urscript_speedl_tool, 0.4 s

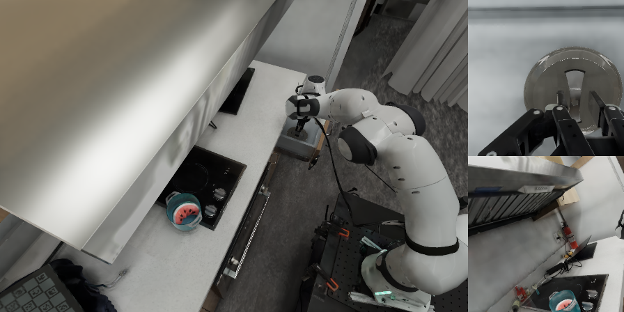R 340 1007 841, 0 100 0, -42 -1 -91, 30. Camera 1065, 0 83 56, 100 0 0

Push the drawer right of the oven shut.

speedl(in_tool([0.001, 0.000, -0.001, 0.00, 0.00, 0.00]), a=5)
rq_move(169)
